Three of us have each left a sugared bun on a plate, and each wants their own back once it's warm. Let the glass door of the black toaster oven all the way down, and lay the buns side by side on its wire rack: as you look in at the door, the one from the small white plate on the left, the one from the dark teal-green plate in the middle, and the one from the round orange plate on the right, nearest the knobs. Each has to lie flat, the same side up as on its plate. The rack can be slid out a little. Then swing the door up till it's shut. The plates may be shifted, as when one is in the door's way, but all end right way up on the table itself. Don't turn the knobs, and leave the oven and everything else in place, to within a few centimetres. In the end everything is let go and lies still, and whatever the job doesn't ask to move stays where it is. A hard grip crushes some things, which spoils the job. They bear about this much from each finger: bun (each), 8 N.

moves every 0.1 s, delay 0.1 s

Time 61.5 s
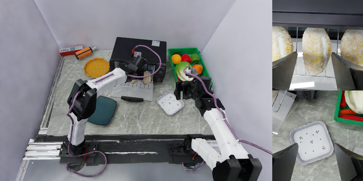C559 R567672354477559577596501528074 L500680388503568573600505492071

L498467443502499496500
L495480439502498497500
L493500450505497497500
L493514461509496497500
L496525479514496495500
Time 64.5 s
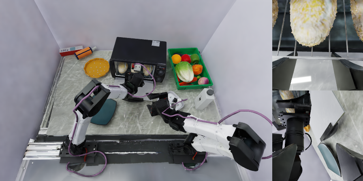C559 R523685346477550583513586451081 L501702396507541591599505490071

R501504499 L504481512505499496500
R500502499 L504482511505499496500
R499502499 L502487507504499497500
L502492504503499497500
L502495502502500498500
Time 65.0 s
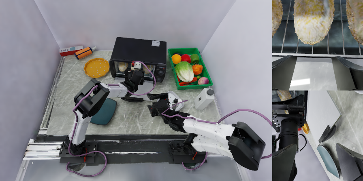C559 R524686346478550584513586451081 L502698399507538592599504490071

L502495501
L501496501
L501497500
hold
hold
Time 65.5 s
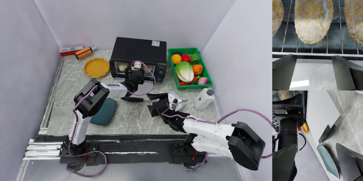C559 R524686346478550584513586451081 L503697399508536593600502491071

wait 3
L498493486
L497487474
L491477452498499500500
L486468436496498501500
R500508506496499499500 L472469433494498501500
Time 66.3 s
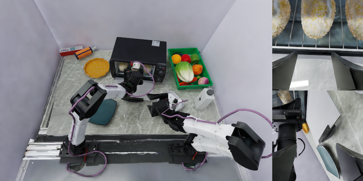C559 R524686346478550584513586451081 L500691392508535593600500491071

R501517513493499498500 L455477439492497503500
R501524520490499497500 L434496454489495505500
R499522525490499499500 L423510465487494508500
R494510528493498502500 L420516472485495508500
R490499531497498504500 L423518472484497507500
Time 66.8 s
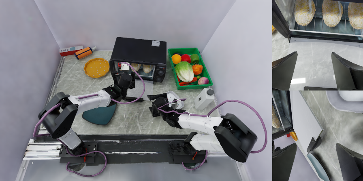C559 R527699350484564575519577439081 L481676378504536593600496497071

R490494532499498505500 L428516469484499507500
R491494532500498504500 L431515468484501506500
R493495531500498504500 L432518467484502507500
R494495530500498503500 L433521467483503507500
R493492523501498504500 L435523466482503507500
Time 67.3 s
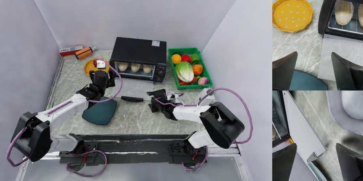C559 R527703358483567572519574435081 L452670373497540591600495506071

R493488517502498504500 L438523466481504506500
R493476514505498504500 L440523465480505505500
R495466514507499505500 L442525465479506505500
R497453517510499505500 L454527467480507504500
R498443519513500506500 L467525471482508502500
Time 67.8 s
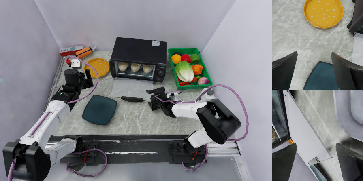C559 R525701361481565573519576437081 L422667366488548587599499515071

R500436522515500507500 L488522478485510500500
R501431527518500508500 L502518484488510499500
R501421537523501510500 L510514489491509499500
R502412546527502511500 L511512491492507499500
R503408557529503511500 L509511492493506499500
